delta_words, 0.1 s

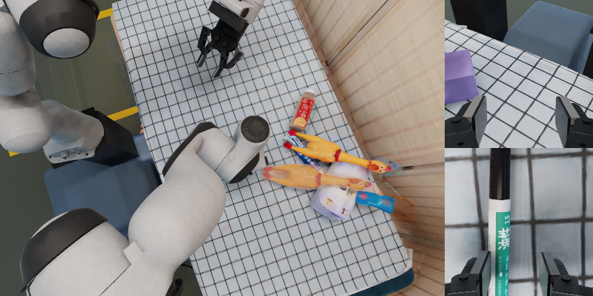R 78 903 138, -1 100 -1, -97 -1 -25, 33. L -34 692 353, -50 57 -65, -79 0 62, 46. Camera 936, 1 99 16, 100 -1 0

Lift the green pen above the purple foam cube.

R right 9 down 12 away 7 tipright 1 close 1 L right 0
